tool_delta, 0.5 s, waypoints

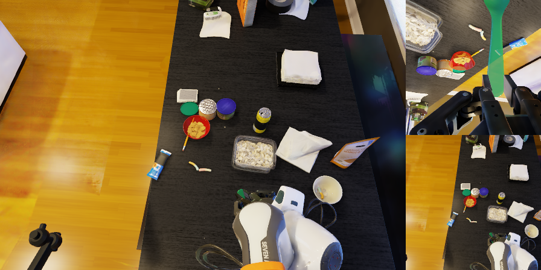R 120 817 209, -35 76 55, -87 -5 -49, 21. Camera 1137, 0 89 45, 100 0 0

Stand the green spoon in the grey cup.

R502465446496470490479
